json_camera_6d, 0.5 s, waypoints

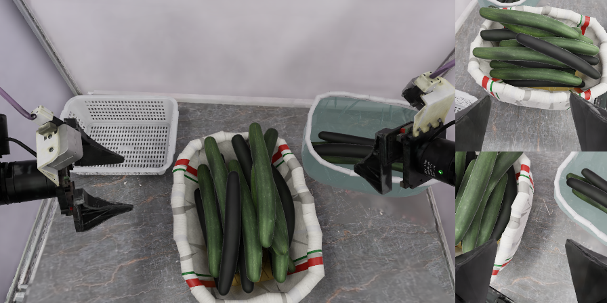R 259 11 543, -40 -29 87, 89 -35 30, 76. L -174 48 515, 90 -10 42, 31 82 -48, 87. Camera 888, 1 -49 -87
{"right": {"position": [0.259, 0.011, 0.543], "rotation": [-0.219, -0.890, -0.399, 0.888, -0.352, 0.297], "gripper": 0.076}, "left": {"position": [-0.174, 0.048, 0.515], "rotation": [0.293, -0.565, -0.772, 0.314, 0.819, -0.480], "gripper": 0.087}}

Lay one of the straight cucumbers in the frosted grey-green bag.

{"right": {"position": [0.184, 0.009, 0.584], "rotation": [-0.087, -0.966, -0.244, 0.944, -0.159, 0.290], "gripper": 0.063}, "left": {"position": [-0.174, 0.049, 0.515], "rotation": [0.297, -0.567, -0.768, 0.318, 0.817, -0.480], "gripper": 0.087}}
